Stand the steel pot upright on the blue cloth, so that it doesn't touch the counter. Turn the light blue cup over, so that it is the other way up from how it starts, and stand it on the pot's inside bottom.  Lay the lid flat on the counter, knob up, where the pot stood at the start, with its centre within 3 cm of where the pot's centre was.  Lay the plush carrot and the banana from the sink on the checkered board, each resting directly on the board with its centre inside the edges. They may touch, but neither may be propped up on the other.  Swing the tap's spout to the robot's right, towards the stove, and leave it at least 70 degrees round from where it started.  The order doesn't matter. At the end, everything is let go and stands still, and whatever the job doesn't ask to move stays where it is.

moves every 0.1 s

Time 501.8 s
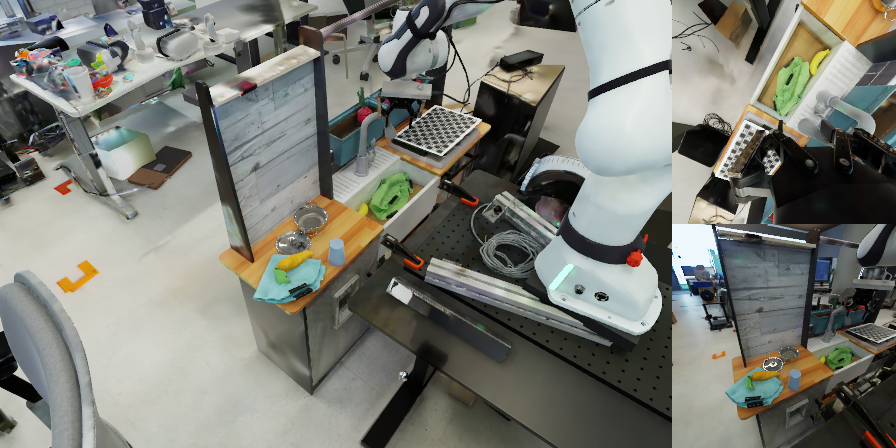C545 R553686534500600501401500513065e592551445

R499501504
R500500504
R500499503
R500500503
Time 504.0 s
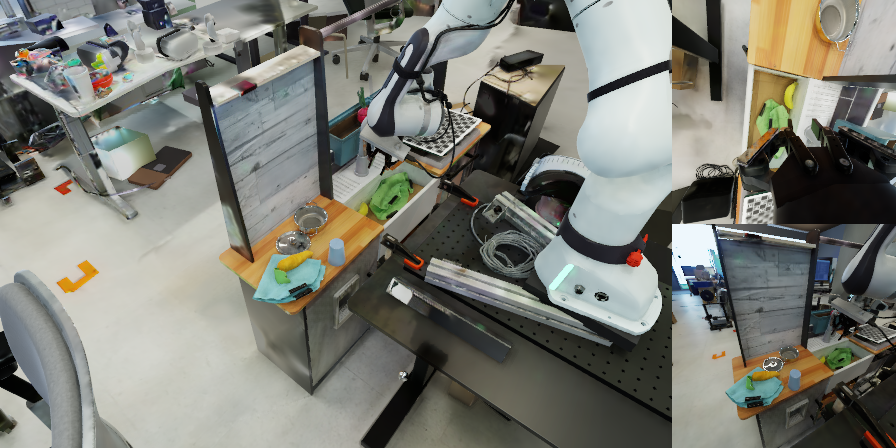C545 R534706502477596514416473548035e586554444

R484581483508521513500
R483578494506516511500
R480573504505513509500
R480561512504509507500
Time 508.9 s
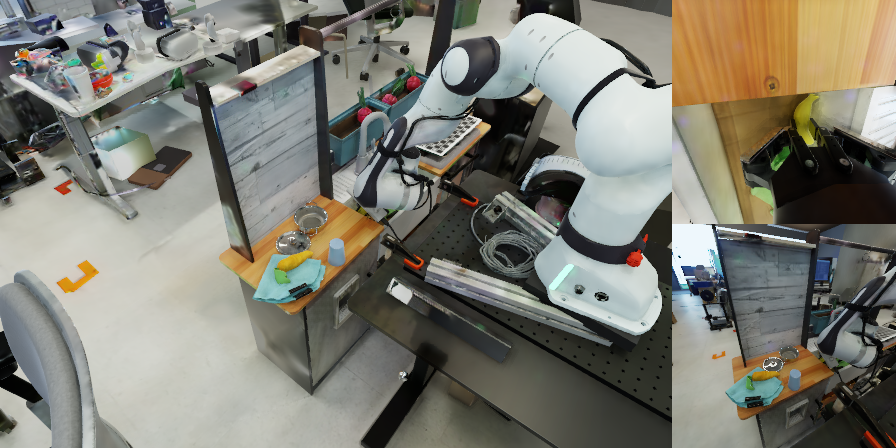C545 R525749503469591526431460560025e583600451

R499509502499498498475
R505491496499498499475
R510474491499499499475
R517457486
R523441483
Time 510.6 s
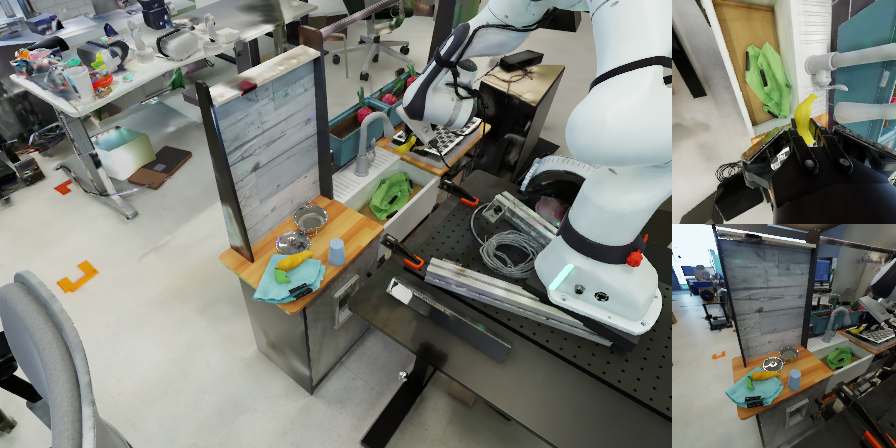C545 R566702536474592531440460570024e610559454

R552501571500504500490
R551504572500504500490
R550506573500504501490
R550507575500504501490
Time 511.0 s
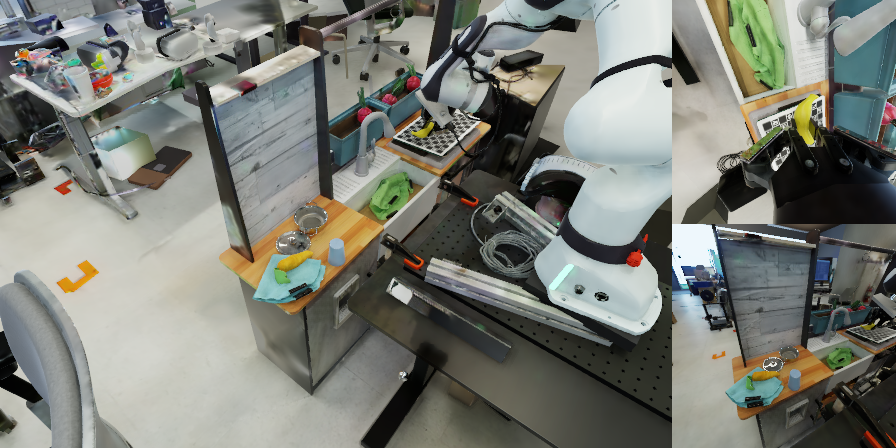C545 R583701555476592532445460573024e617565457

R547507572500504501490
R544507569500503501490
R534511559500502501490
R526515550501502501490
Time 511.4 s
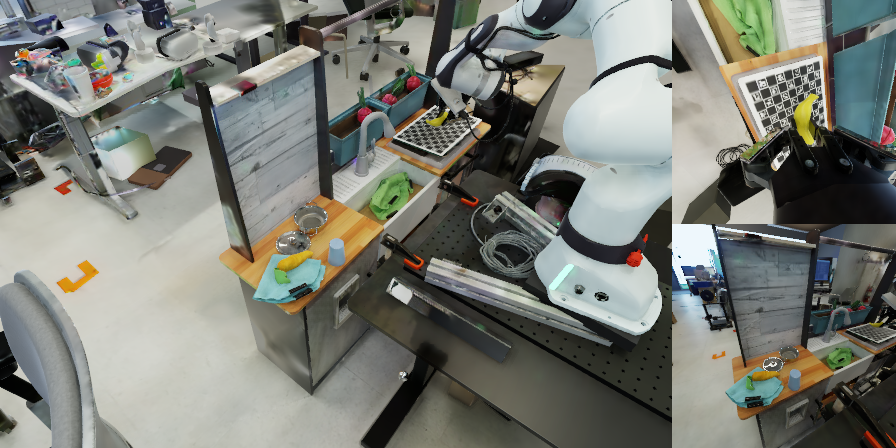C545 R597702572478592533448460576024e621575460

R515521535
R506527524
R501526515
R498523511
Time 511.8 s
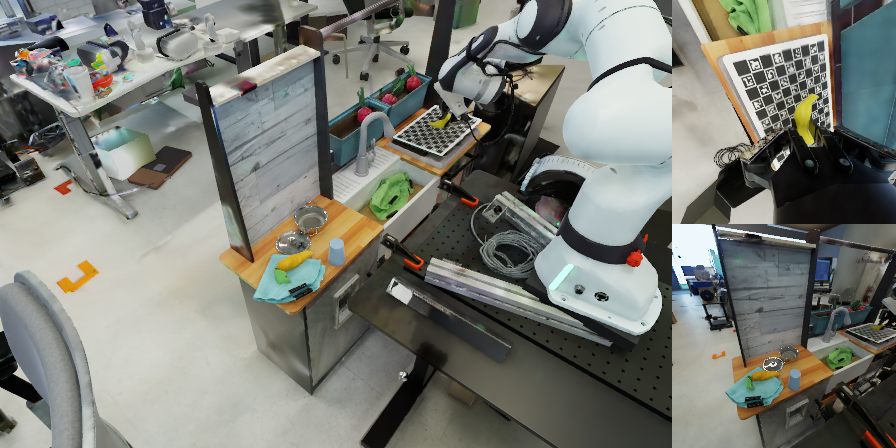C545 R601709577478592534450460577024e622585461

R497517509
R496512508
R495509508
R496507507
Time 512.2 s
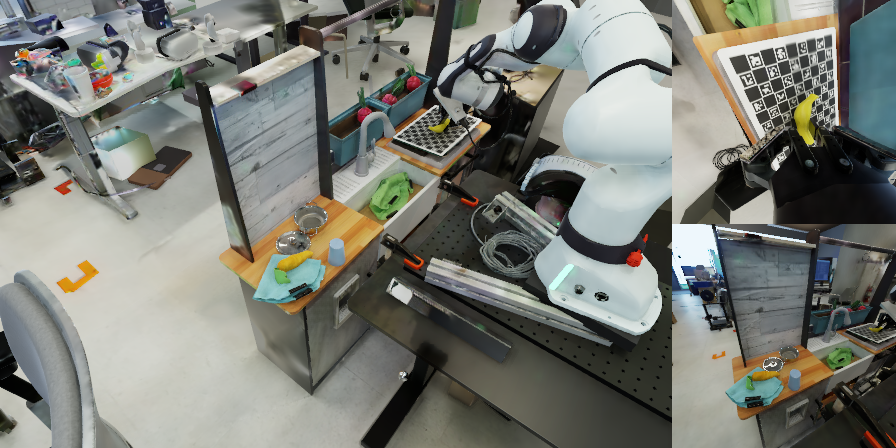C545 R601713578478591534450459577024e622590461

R496504506
R496502505
R496500505
R496499505
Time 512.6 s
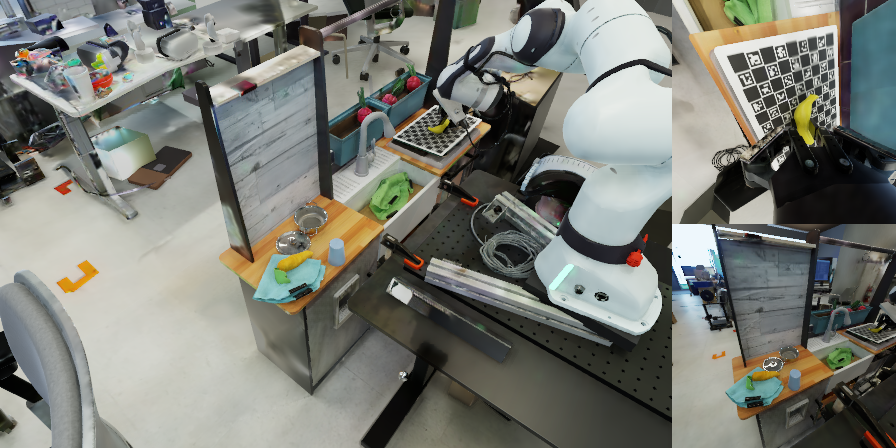C545 R601714578478591534450459576024e622592461

R496499504
R496500504
R497500503
R498501502
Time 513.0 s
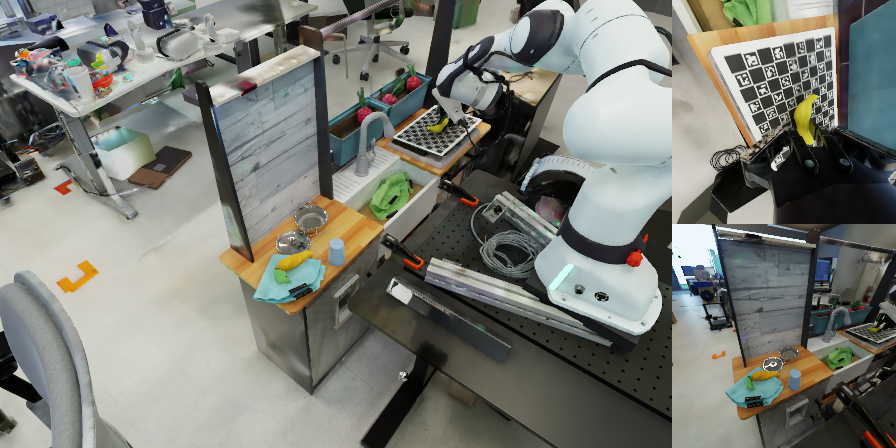C545 R600713579477591534449459576024e621592461

hold
hold
hold
hold
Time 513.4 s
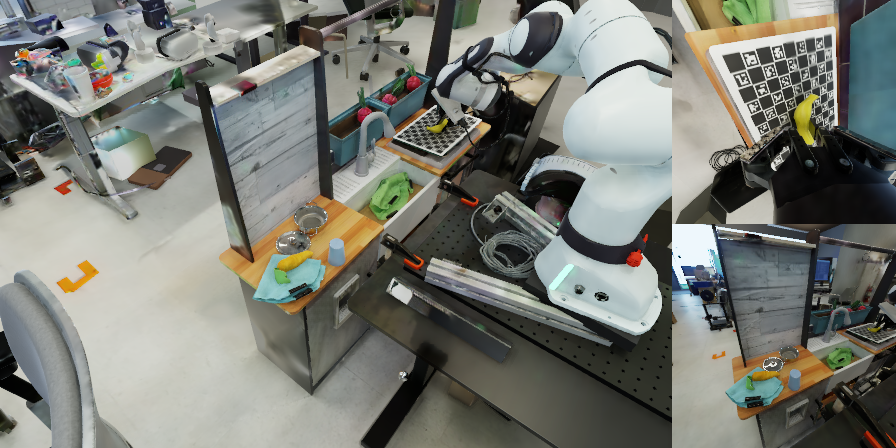C545 R600714580477591534449459576024e621593461

hold
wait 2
R500499500499500500516
R500499500499500500516
R500498500500500500516
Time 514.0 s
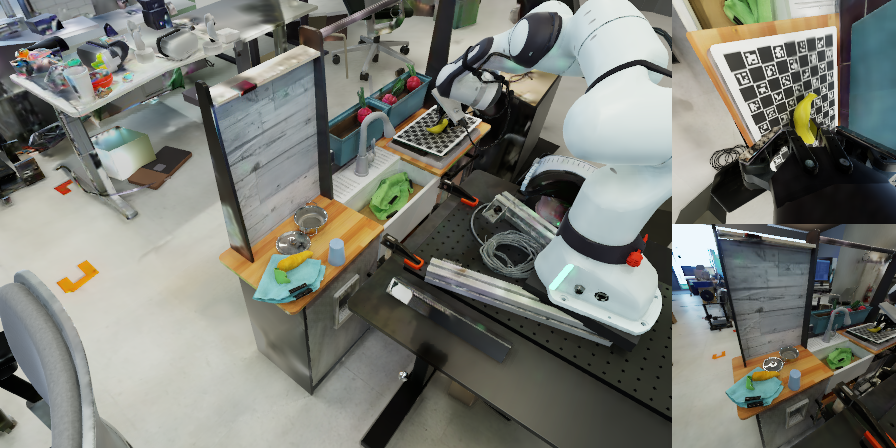C545 R600714580477592533448460576034e621593461

R500498500500500500510
R502483496
R504467493
R500448483499500500522
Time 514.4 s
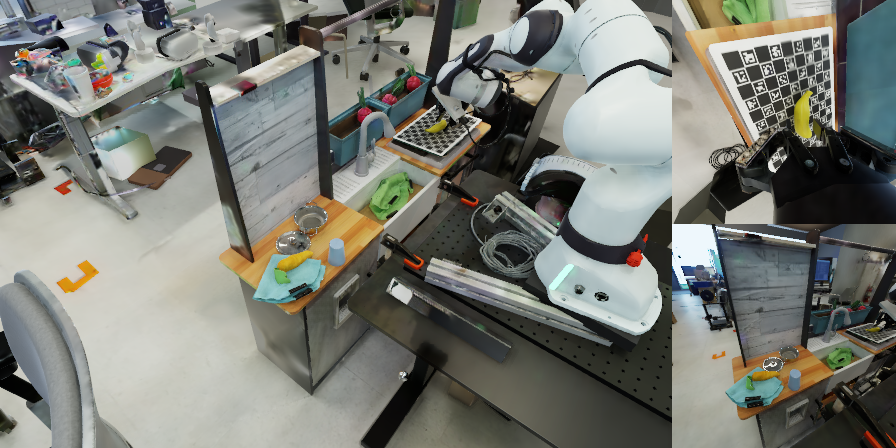C545 R600711580477591534448459575041e621590461

R495435471498500499522
R481444446496500498519
R470457424495501497511
R460475406494501496500
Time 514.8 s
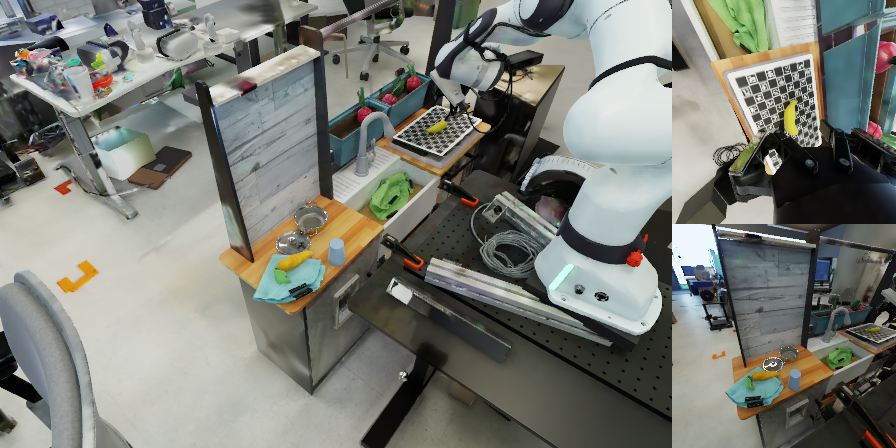C545 R595697575477592532447461575061e620574460

R456487397494502495500
R457491394494502495500
R459491395495502495500
R460489399495501495500
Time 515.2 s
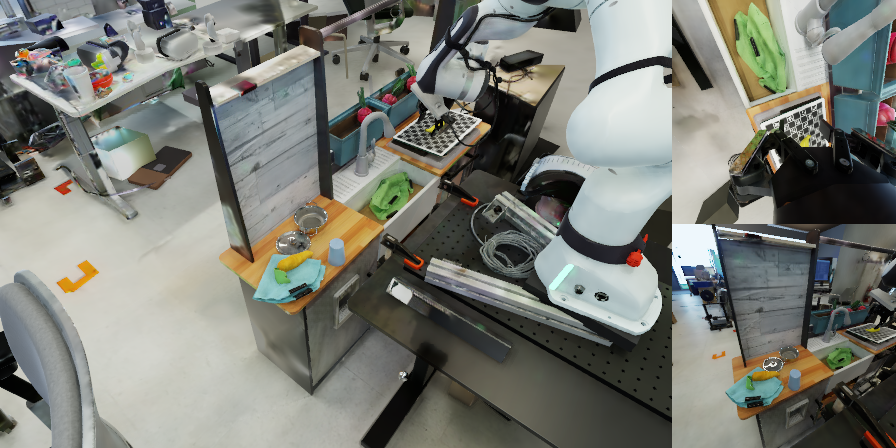C545 R579697550480594526446467577061e610559454

R460488402496501495500
R456487407496501495500
R453487410497501496500
R449487414497501496500
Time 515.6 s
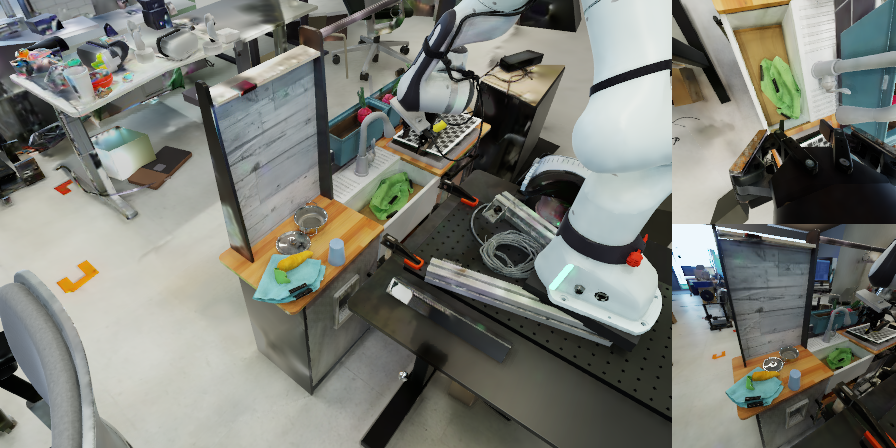C545 R561697523484597520444474579061e595549445

R447488417497501496500
R446489420497501496500
R445490422497501496500
R445491423497501496500
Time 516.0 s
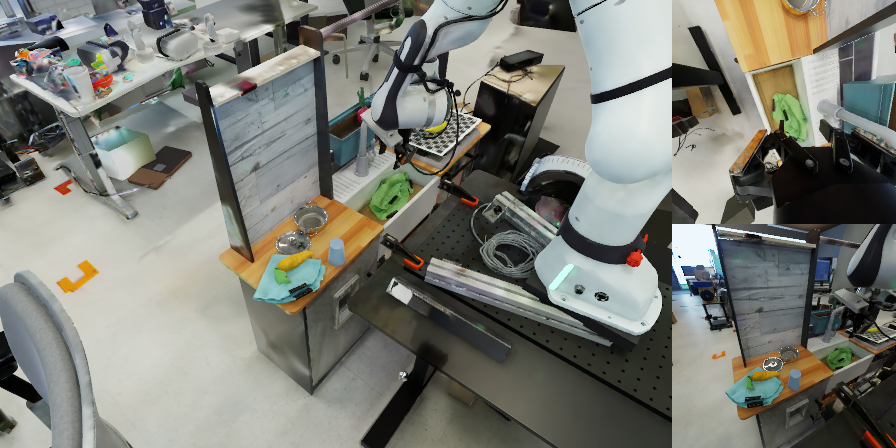C545 R541696502487598517443479580061e580544433

R446492423496501496500
R447493424495501496500
R448493425495501496500
R448494426495501496500
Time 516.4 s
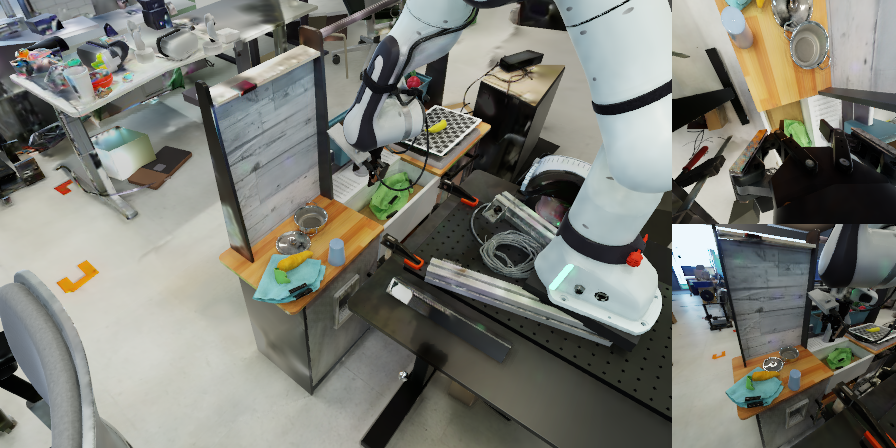C545 R524695484490599514442483580061e568543419

R448495427495501496500
R446496428495501497500
R445497430495501497500
R444499432495501496500
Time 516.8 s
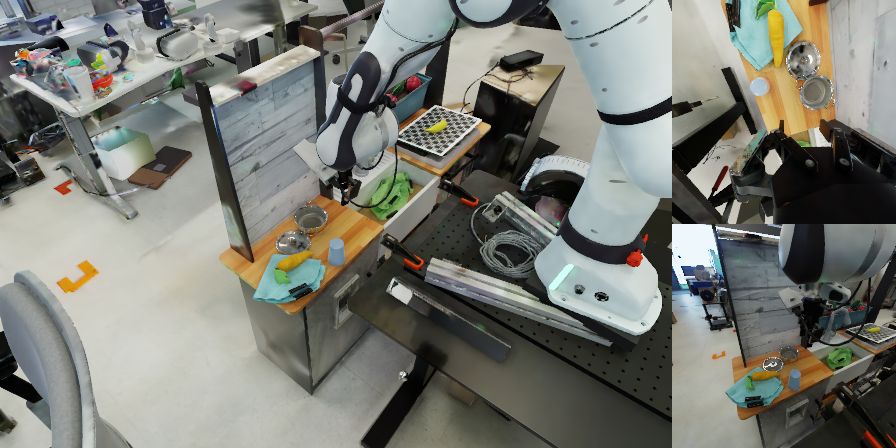C545 R502693459493599508442489580061e559543403

R444502434495501495500
R444511437495501495500
R444519439496500495500
R451539449497500495500
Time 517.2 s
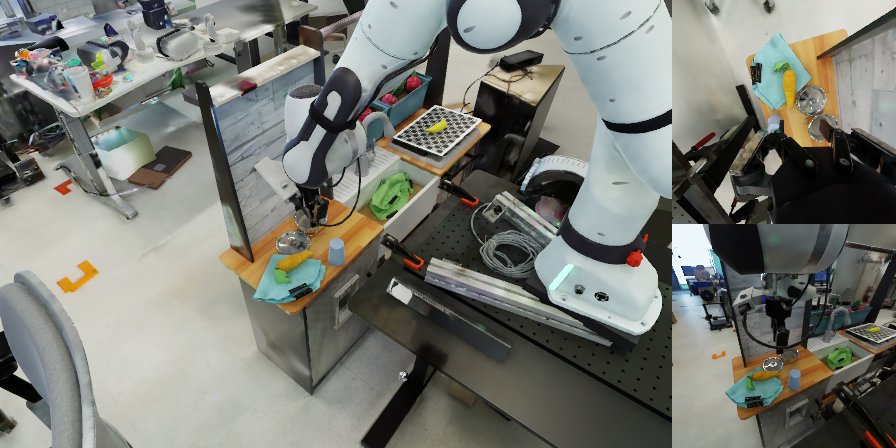C545 R484693438495600502442496581061e554546392

R458556457497500494500
R474565474498500495500
R486568487499500496500
R495549498
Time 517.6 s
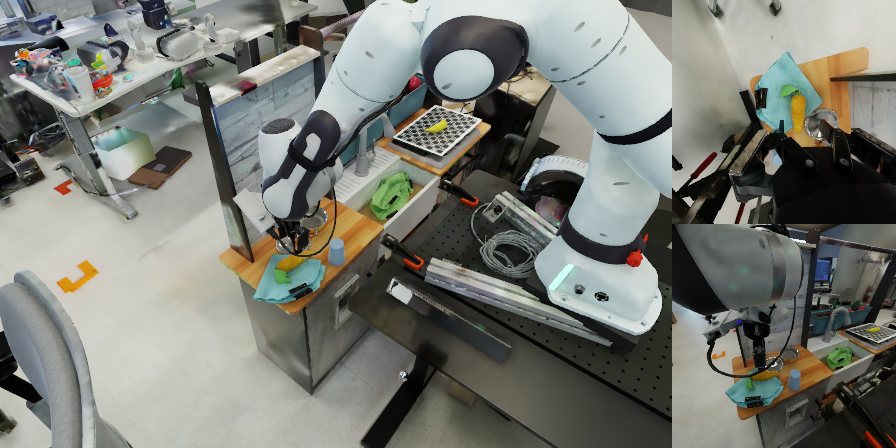C545 R475706429499600501441499581061e547558389

R498528502
R498511501
R498503500
hold
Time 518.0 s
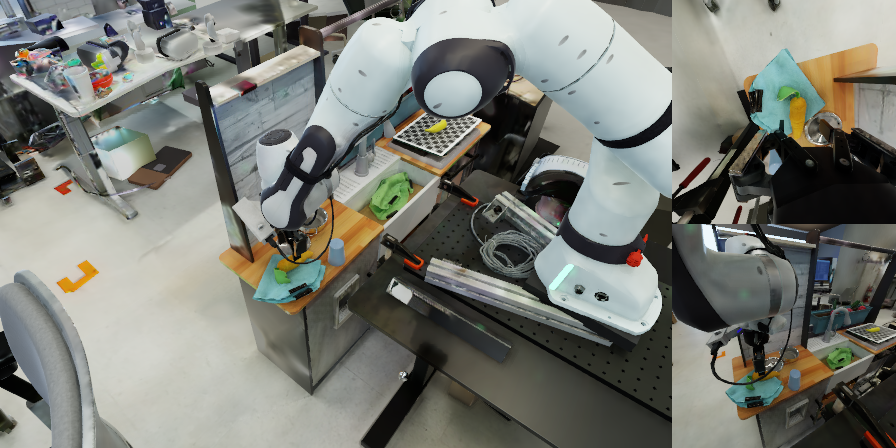C545 R474712430500600502441499580061e545564389

R503503498
R504503498
R505504498
R505504497
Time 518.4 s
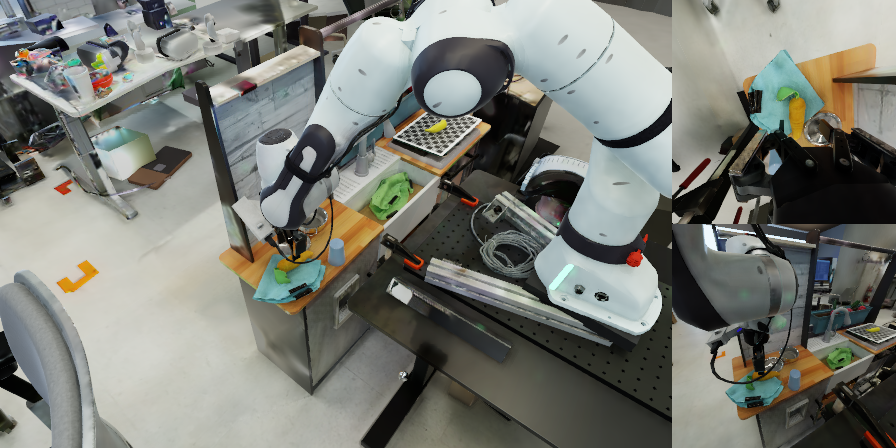C545 R474712430500600501441499581061e545564390

R504503498
R503502498
R503501499
R502500499
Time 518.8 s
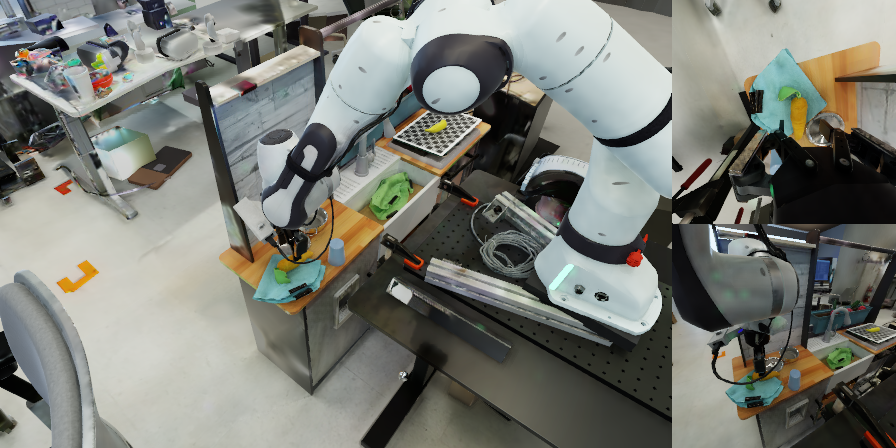C545 R474713429500600500442500581061e545564391

R502499499
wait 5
R498506501
R497514502
R497523502
R496532502
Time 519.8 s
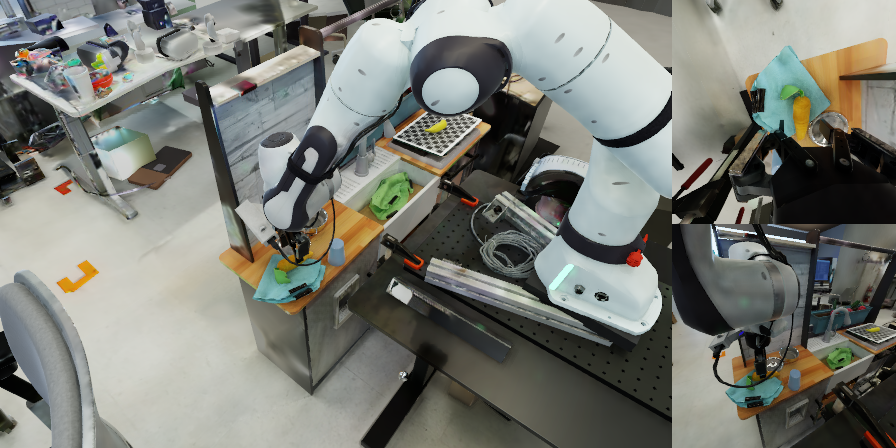C545 R476715429502600500441501581061e545565391

R494535503
R491536505
R491530505
R490525505
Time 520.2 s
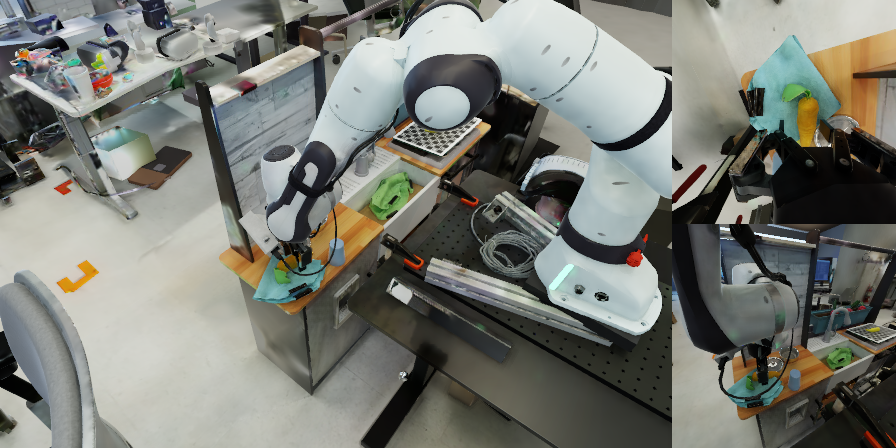C545 R477723428503600500441502581061e543571392

R490519504
R490515504500501503500
R491511504500501503500
R491509504
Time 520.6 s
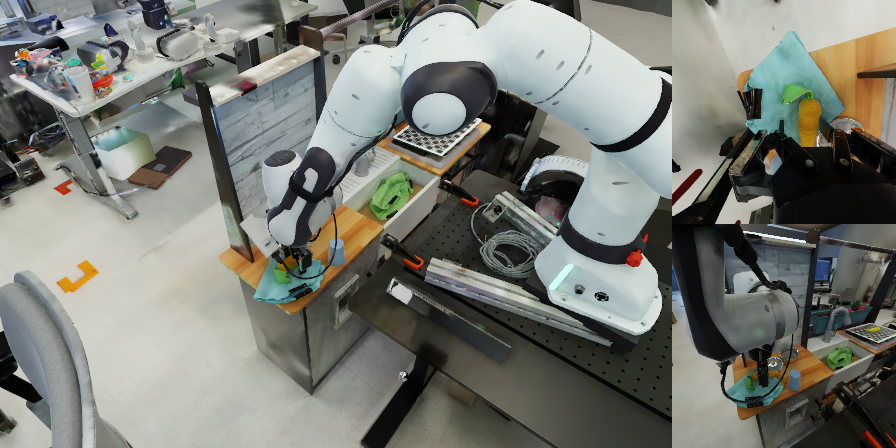C545 R477725429502600500441501581061e543573392

R491507503500501502460
R491507503500501502460
R491507503500500502460
R492507503500500502460
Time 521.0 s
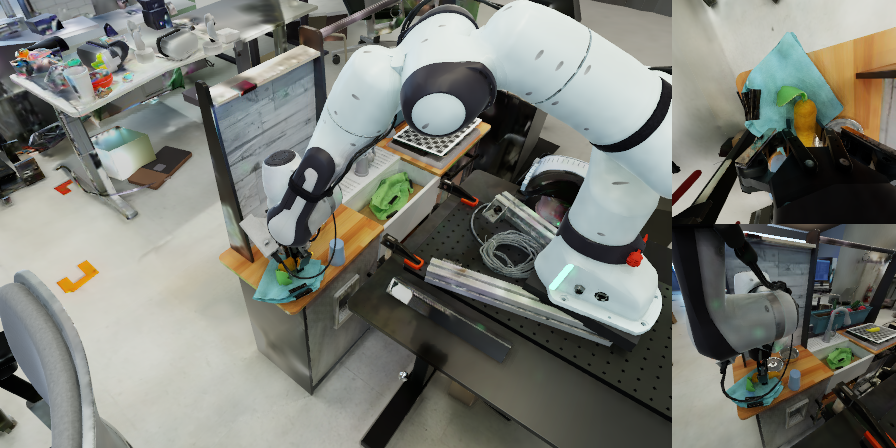C545 R476726429502600500441501581036e543574392

R493507502500500502460
R495506502500500502468
R497504501500500501474
R498502500500500501474
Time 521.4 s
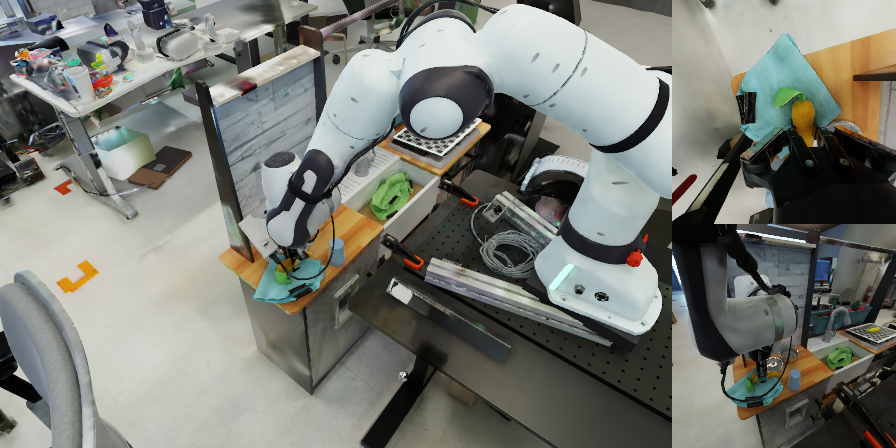C545 R475727430501600500442500581026e542575393

R499501499500500501474
hold
hold
R501501499
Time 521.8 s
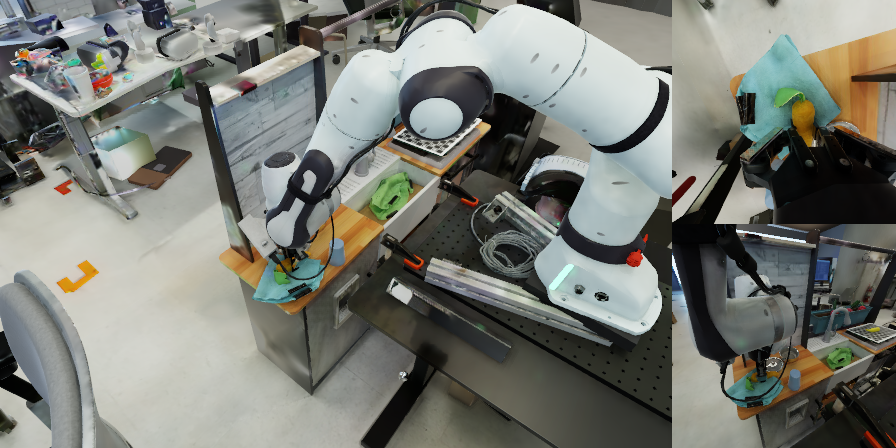C545 R474727430500600500442500581026e542575393

R501501499
R502485500
R503468500
R513449511
R524431521
R545433539
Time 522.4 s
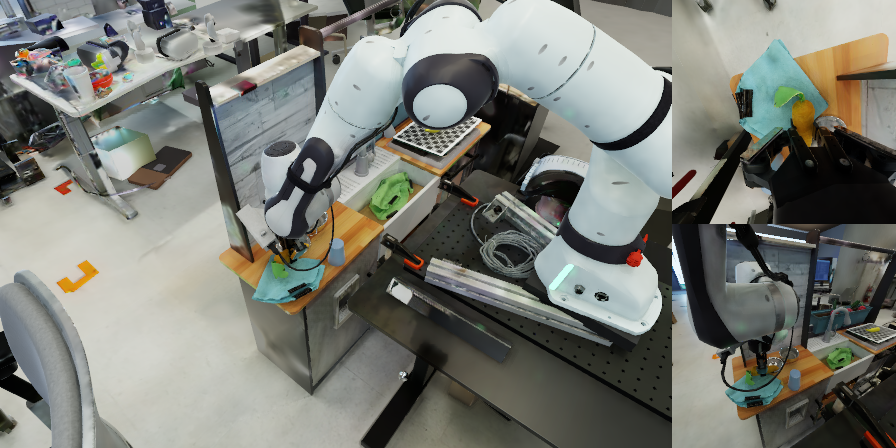C545 R474719434498600501442497581026e544569395

R563441551
R576458558498500497490
R581471561498500497490
R580480560
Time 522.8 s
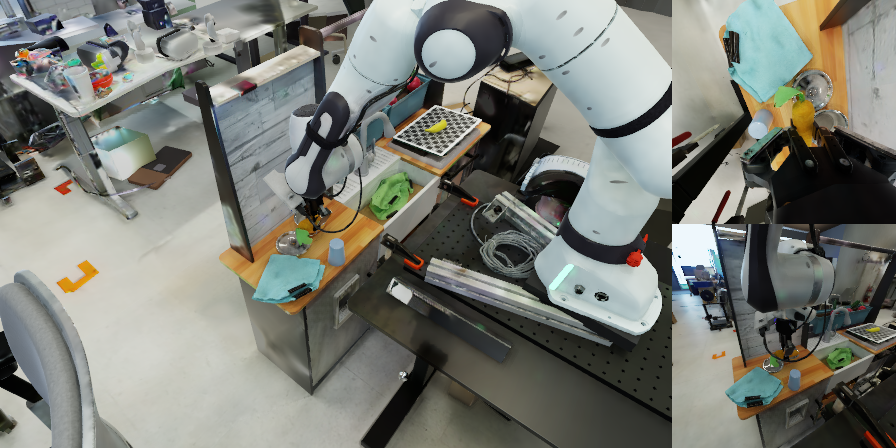C545 R491710454499600501442499582026e550558404

R576484557
R572485554
R569485553
R566484553
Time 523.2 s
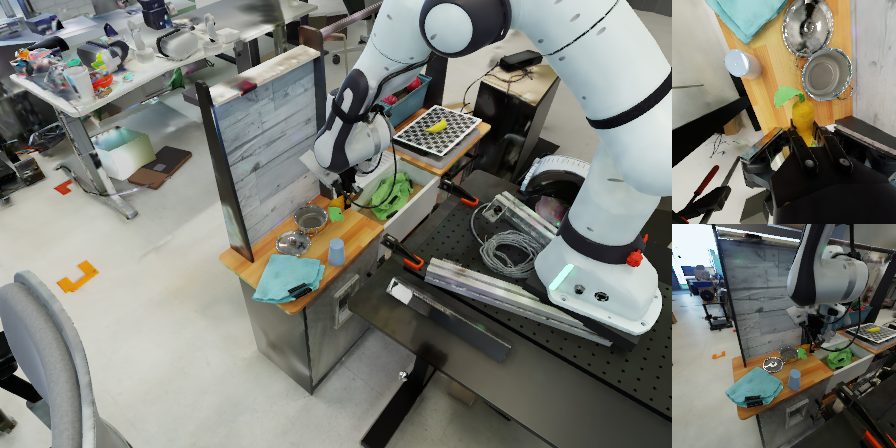C545 R510710472501600502442499582026e556556415

R565484553
R564484554
R564485554
R562486554
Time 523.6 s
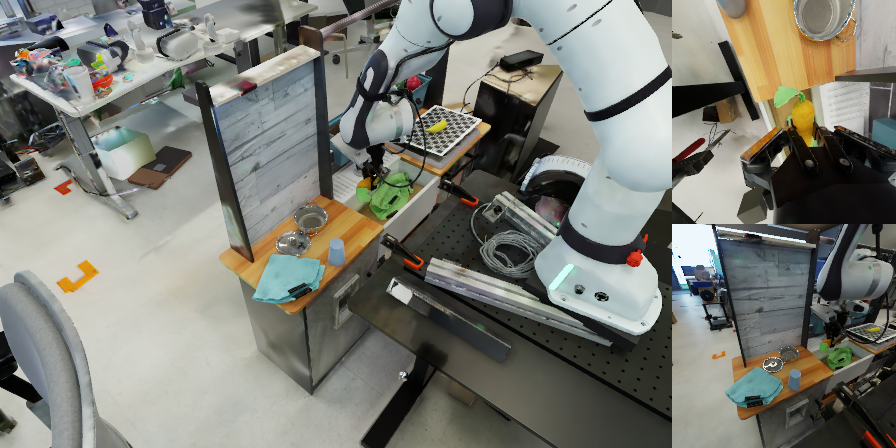C545 R532709494501600502443499582026e566556428

R560486556
R558488557
R558490558
R559493559497498500490
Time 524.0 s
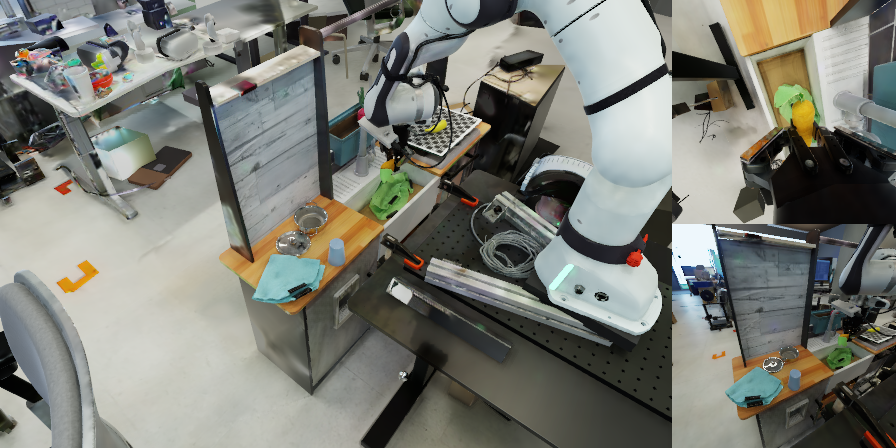C545 R551707513499600503443497582026e575557438

R559495561497498499490
R560497562497498499490
R559498563497498498490
R560498564497498498490
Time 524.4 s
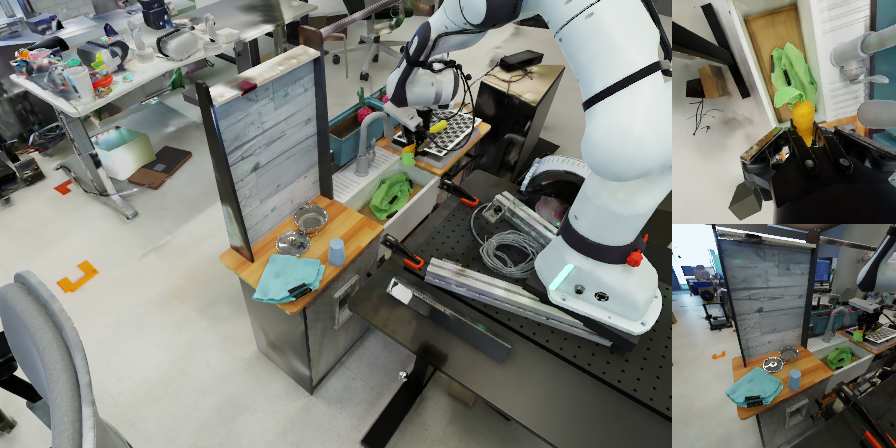C545 R569706532498600503444497582025e586562447

R560498565497498498490
R558498563497497497490
R556498561498497497490
R547502552498497497490
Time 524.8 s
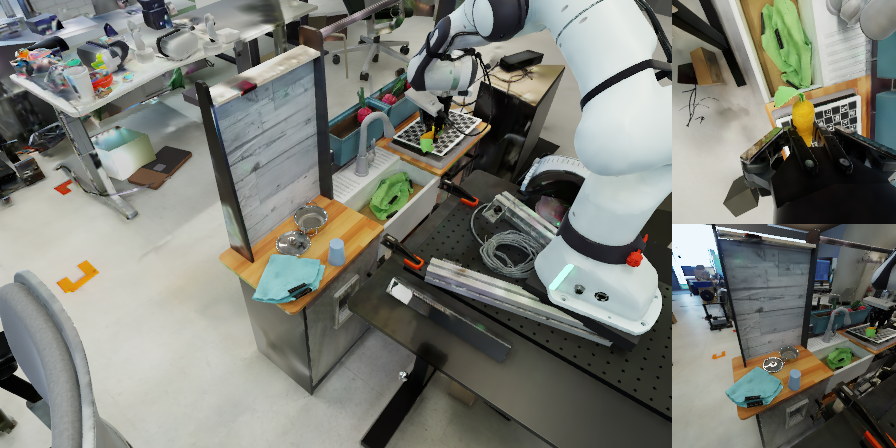C545 R585706549497600502443496582025e595570454

R539506544498498497490
R525514529498498496490
R514519518498498496490
R506520509498497496490
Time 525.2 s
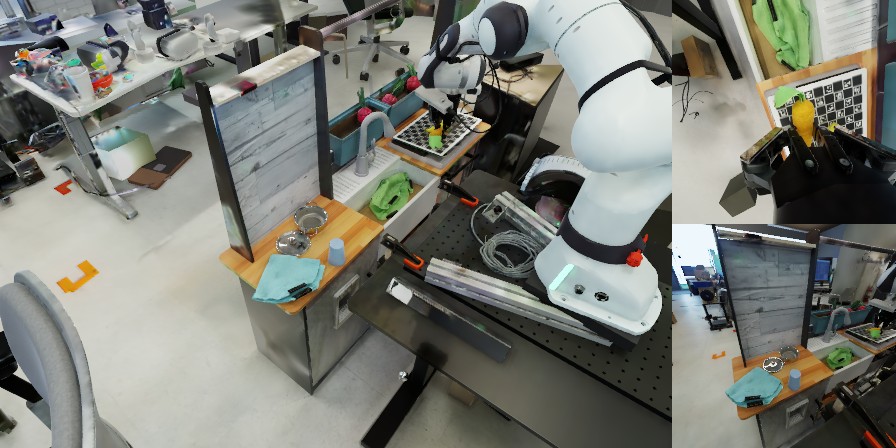C545 R594710559496600503444496583025e601580458

R503518504497497496490
R503511502497498496490
R505506502497498496490
R506501502498499496490
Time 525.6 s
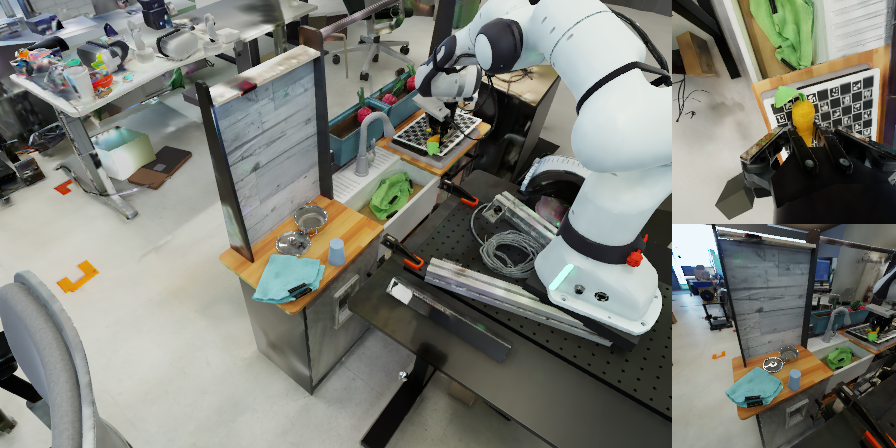C545 R593717560497600502442496582025e601588459

R507499502498499496490
R507498500497499496490
R507498499497500496490
R507498498497500496490
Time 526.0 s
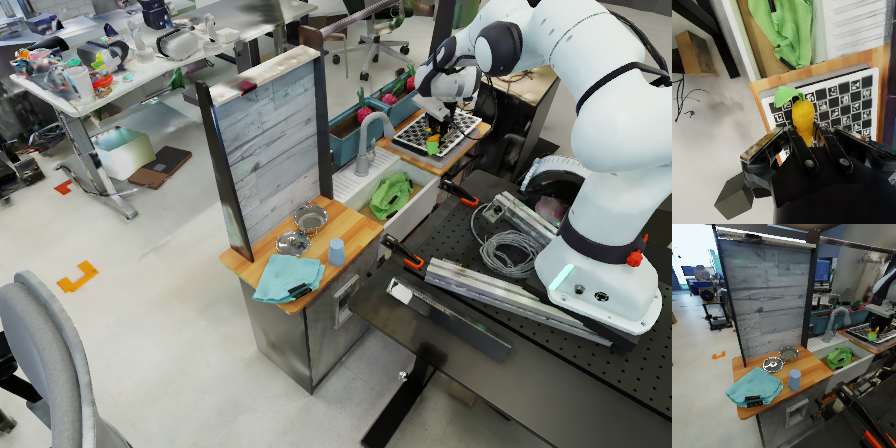C545 R593717561497600502442496581025e602589459

R508498498498500496490
R508498498498500496490
R508498498497500496490
R507498498497500497490
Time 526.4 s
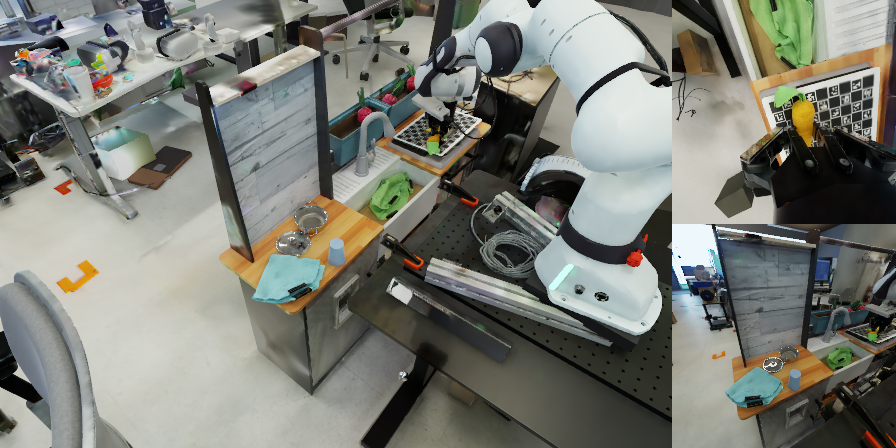C545 R593717561498600501442498581025e602589459

R506498498498500497490
R505499499
R502499499
hold
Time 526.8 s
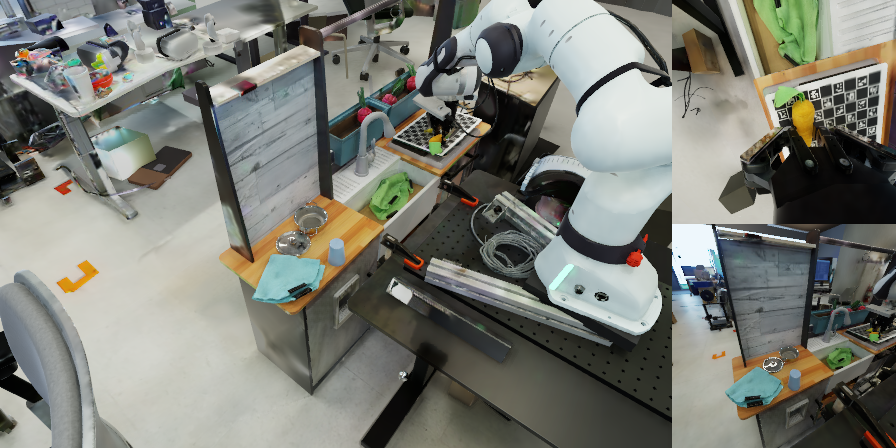C545 R595717560500600500442500581025e602589459

hold
hold
hold
hold
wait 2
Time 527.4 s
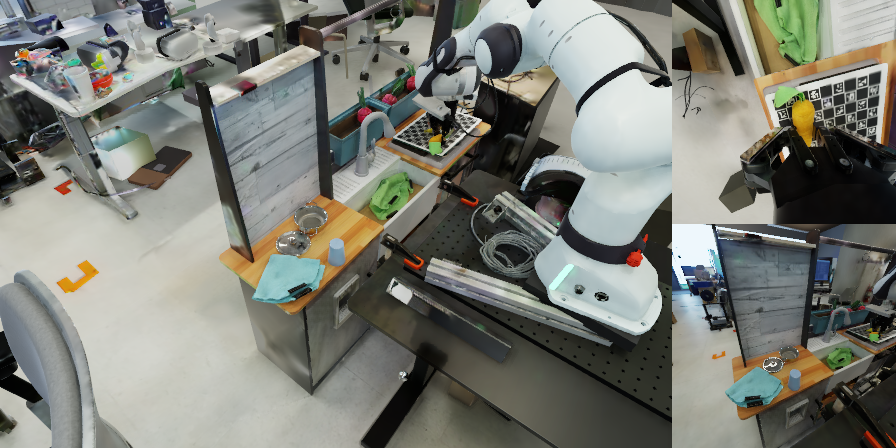C545 R595717560501600500442500581025e602589459

hold
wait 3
R500499500500500501524
R500499500500500501524
R500499500500500501524
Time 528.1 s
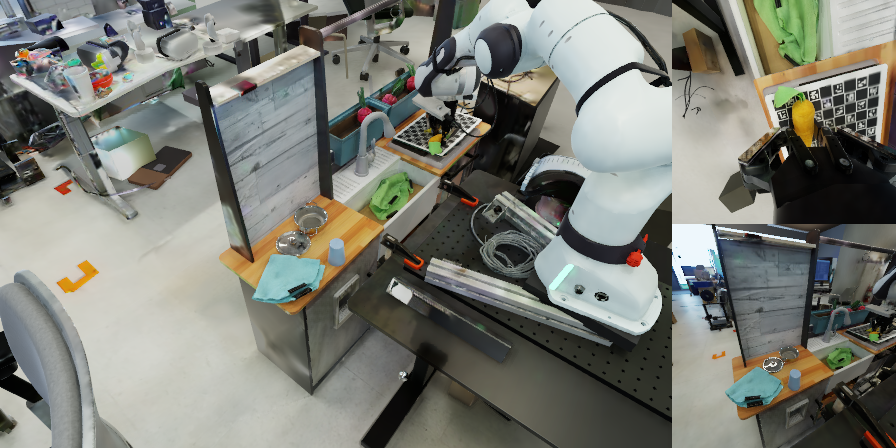C545 R595717560501600500441500581036e601589459

R500499500500500501518
R500482500500500501509
R500465500
R497446493500498501492
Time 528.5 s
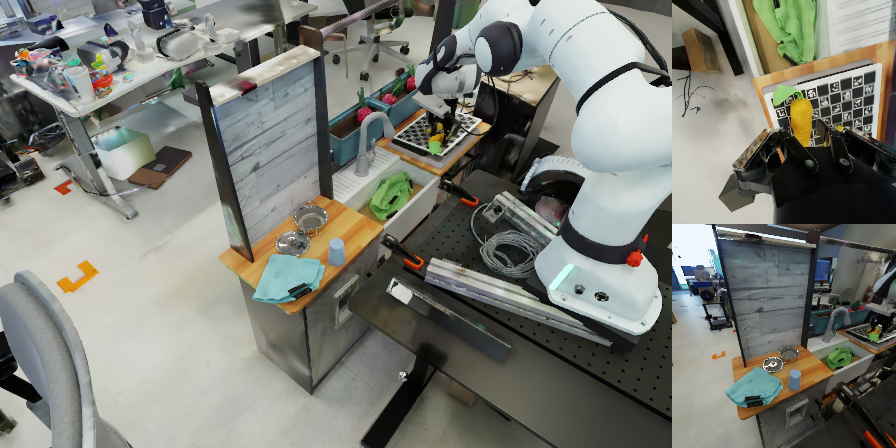C545 R595714561500600501442499581049e601586458

R494431485500496501492
R483439457499490501493
R473451431499485500500
R465470411499482500500
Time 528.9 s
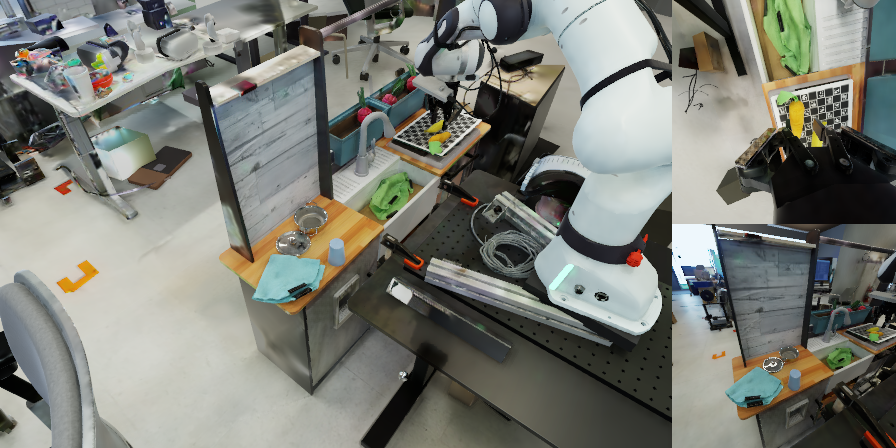C545 R590699555499600501436499577041e598570455

R460483399500481500500
R455490397500481501500
R453491399501480501500
R448489408501480501500
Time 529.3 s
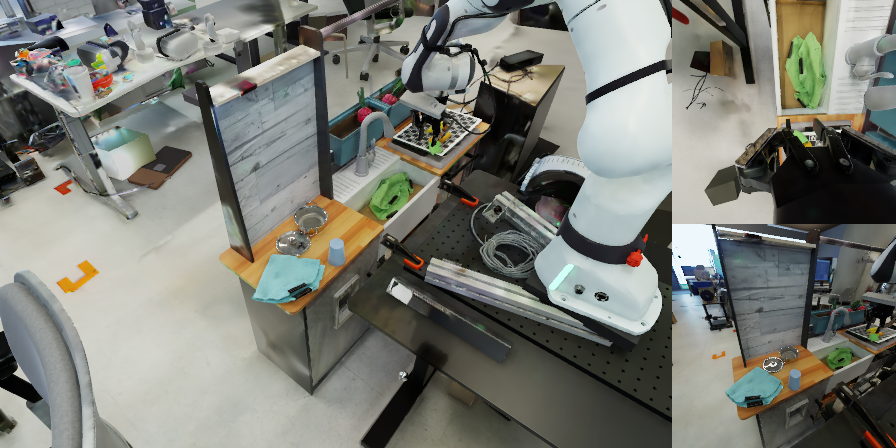C545 R575699529499600500424499565041e591554446

R443487416502480501500
R435486427502480502500
R430486435503480502500
R427488442503480502500
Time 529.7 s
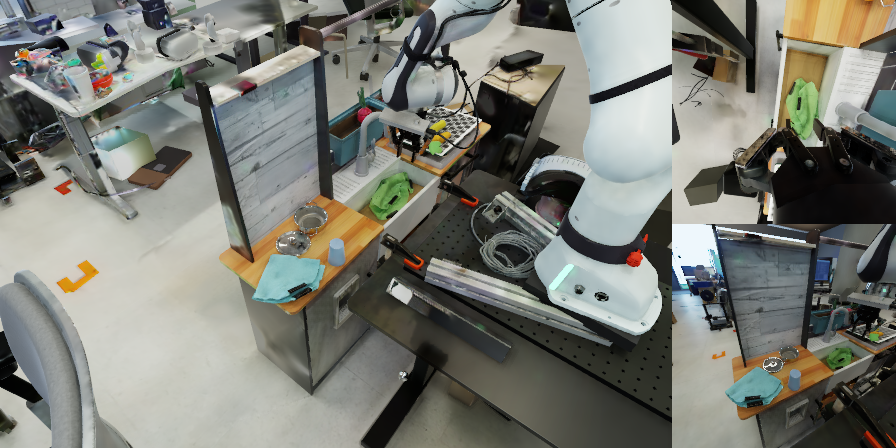C545 R558698510498600500415499553041e585547438

R426489447503481502500
R425491449503481502500
R424492451503482502500
R424493451503482502500
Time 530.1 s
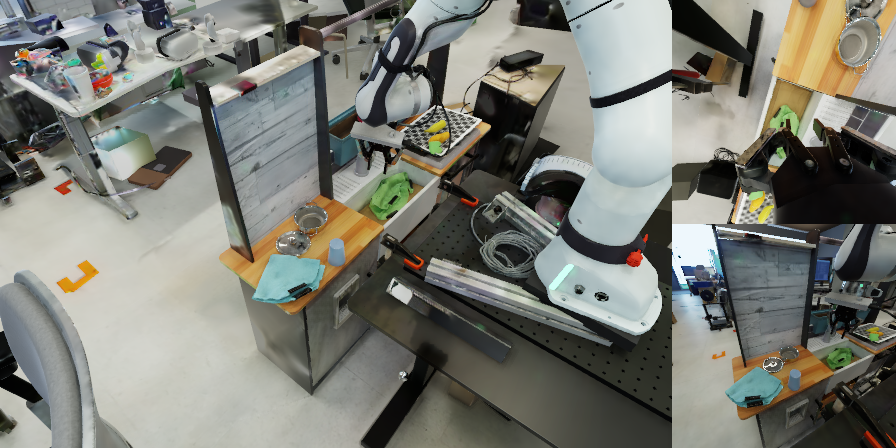C545 R532697493497600500406497534041e576545430

R423494452502483502500
R422501454502483502500
R421509457502482502500
R430530464502483502500
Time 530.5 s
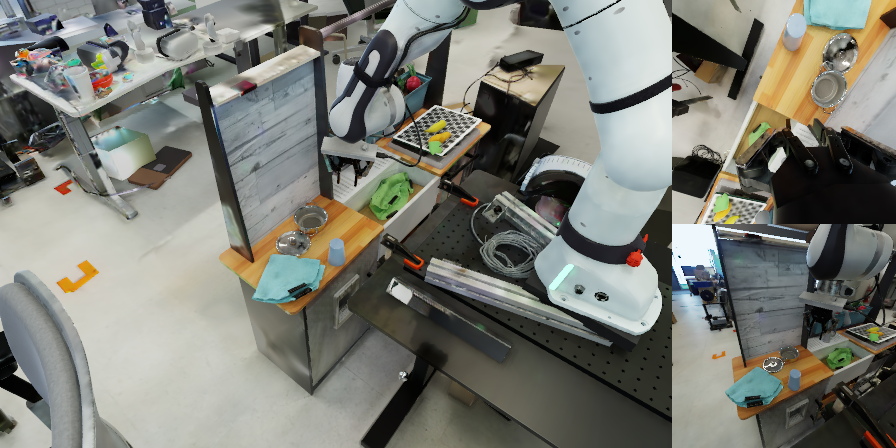C545 R512696479495600500402495519041e569545423

R438550470501483501500
R457559483501488501500
R472561495501492501500
R482542504502495502500
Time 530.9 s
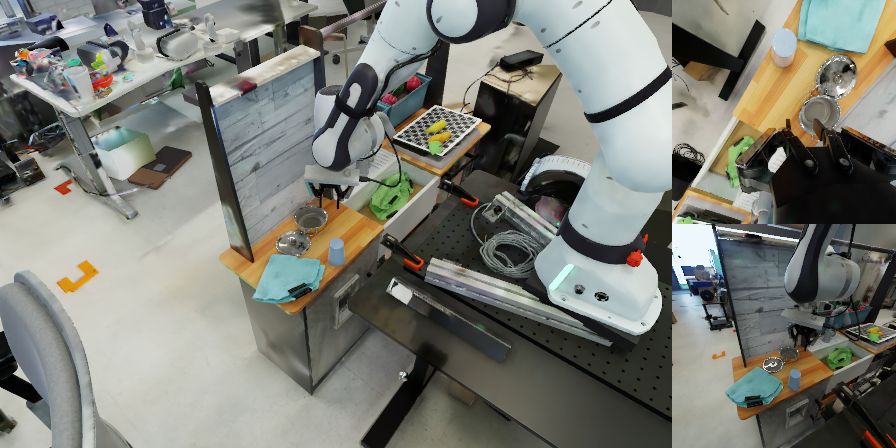C545 R500711469496600499400496507041e560558423

R486522508502497503500
R487506508502497503500
R488498507502497503500
R489496505502497503500
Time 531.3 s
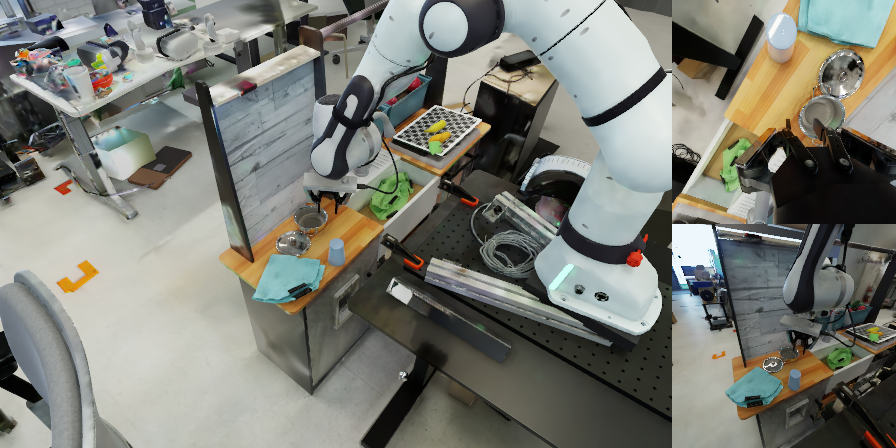C545 R498715470496600500400496507041e559562424

R492498504501497502500
R493499503501497502500
R493499502501497502500
R494499502501498502500
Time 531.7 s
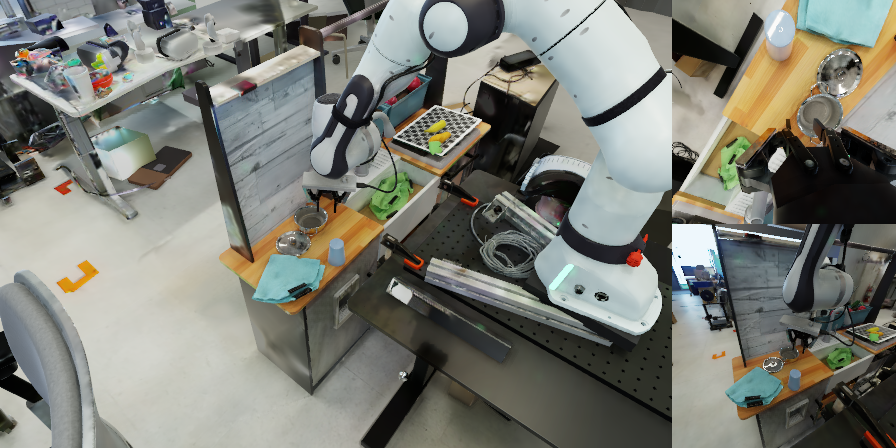C545 R497714471495600500400495505041e559562424

R495500501
R497501500
R498501499
hold
